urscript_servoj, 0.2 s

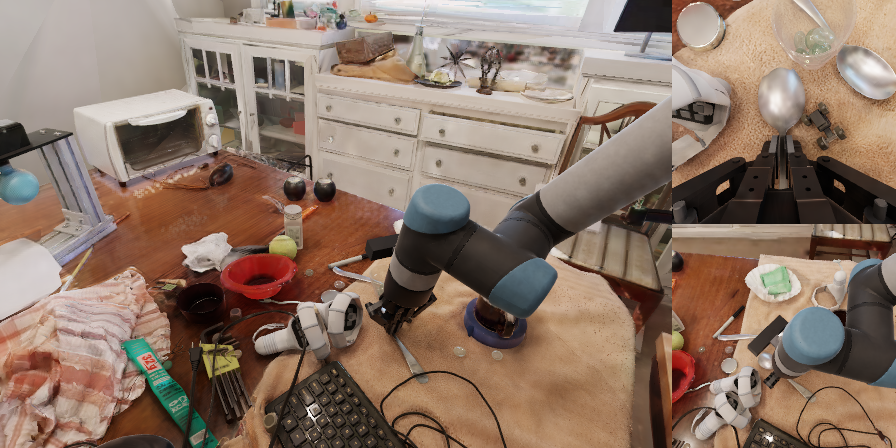R joints -187 -65 123 -159 -96 29, 542 44 30, 18 -13 -98, -60 -80 0, 5. Camera 377 503 552, 45 -71 -54, -84 -55 2
servoj([-3.2587, -1.1298, 2.1443, -2.7793, -1.6833, 0.5115])
rq_move(239)

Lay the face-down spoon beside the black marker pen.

servoj([-3.2609, -1.1363, 2.1527, -2.7859, -1.6757, 0.4732])
rq_move(254)
